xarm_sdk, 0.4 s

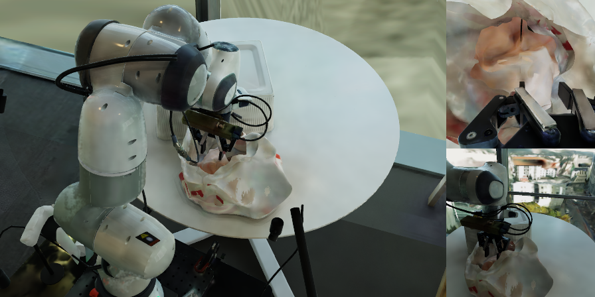R 447 53 102, -20 -1 -98, -12 99 1, 49. Camera -307 -410 1200, 55 31 -77, 50 -87 1
arm.set_servo_cartesian([447.3, 53.0, 102.0, 179.4, -11.3, -173.2])
arm.set_gripper_position(495)

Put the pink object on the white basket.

arm.set_servo_cartesian([445.4, 49.7, 90.7, 180.5, -10.1, -173.0])
arm.set_gripper_position(500)
